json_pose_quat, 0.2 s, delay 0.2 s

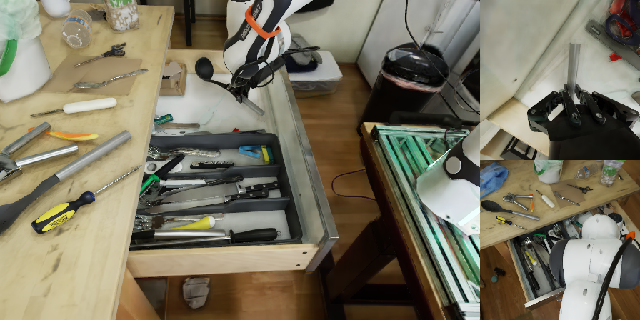R 467 -427 71, -5 -17 -98, 70 70 -16, 20. Camera 501 367 666, -4 -65 -76, -100 -1 6
{"arm": {"position": [0.467, -0.427, 0.071], "rotation": [0.008, 0.376, 0.922, -0.091], "gripper": 0.020}}

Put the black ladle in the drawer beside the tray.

{"arm": {"position": [0.473, -0.428, 0.049], "rotation": [0.013, 0.382, 0.920, -0.082], "gripper": 0.000}}
